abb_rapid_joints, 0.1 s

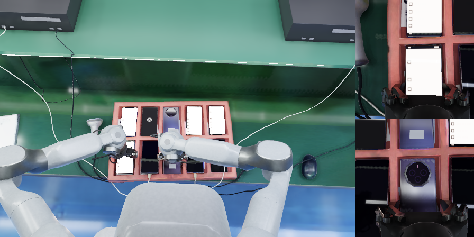R joints 11 66 -72 91 146 -15 67, 459 -16 32, 17 2 -98, 7 -100 -1, 86. L joints -16 -45 79 -93 -142 28 -56, 459 200 32, 14 1 -99, 4 -100 -1, 81. Camera -6 -39 1314, 47 0 -88, 4 -100 1
T_ROB_R: MoveAbsJ [11.0,65.7,-72.4,90.8,145.5,-15.1,66.7], vmax, fine, tool0;
T_ROB_R: g_MoveTo 86.3;
T_ROB_L: MoveAbsJ [-15.7,-44.6,78.5,-93.3,-141.5,27.9,-56.3], vmax, fine, tool0;
T_ROB_L: g_MoveTo 81.4;

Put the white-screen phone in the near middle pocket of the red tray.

T_ROB_R: MoveAbsJ [10.6,66.2,-72.7,90.4,145.4,-14.5,66.9], vmax, fine, tool0;
T_ROB_R: g_MoveTo 79.7;
T_ROB_L: MoveAbsJ [-17.7,-45.2,81.8,-93.4,-142.2,26.5,-54.7], vmax, fine, tool0;
T_ROB_L: g_MoveTo 76.2;
